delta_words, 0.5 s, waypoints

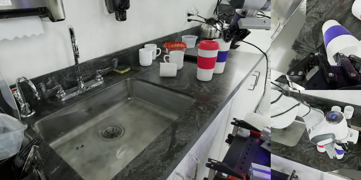R 459 245 920, -10 93 35, -99 -8 -6, 26. Camera 384, -2 46 89, 100 4 0

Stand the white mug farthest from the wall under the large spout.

R left 14 up 62 near 3 cw 3 open 24
